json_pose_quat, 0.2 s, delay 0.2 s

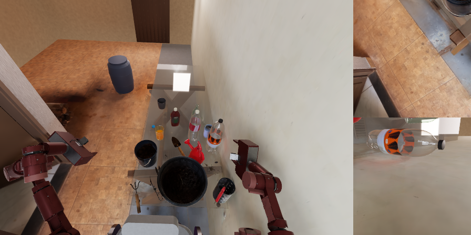R 392 -365 471, 79 5 -61, 61 -1 79, 92. L 382 367 473, 56 -3 -83, -53 -78 -33, 92. Camera -41 -58 1160, 68 -1 -73, 2 -100 3
{"right": {"position": [0.392, -0.365, 0.471], "rotation": [0.296, 0.629, 0.639, 0.329], "gripper": 0.092}, "left": {"position": [0.382, 0.367, 0.473], "rotation": [0.085, -0.902, 0.318, -0.280], "gripper": 0.092}}

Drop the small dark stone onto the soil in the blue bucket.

{"right": {"position": [0.392, -0.364, 0.470], "rotation": [0.294, 0.630, 0.640, 0.327], "gripper": 0.032}, "left": {"position": [0.383, 0.368, 0.474], "rotation": [0.086, -0.902, 0.315, -0.281], "gripper": 0.051}}
